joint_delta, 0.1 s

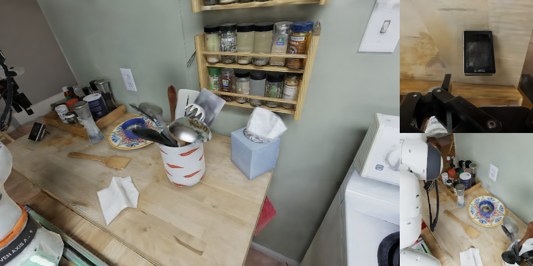R joints 36 31 29 -96 -19 123 67, 328 588 138, 0 -1 -100, -8 100 -1, 88. Camera 36 -538 530, 68 43 -59, 47 -88 -9

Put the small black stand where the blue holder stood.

R496490504491506503496501
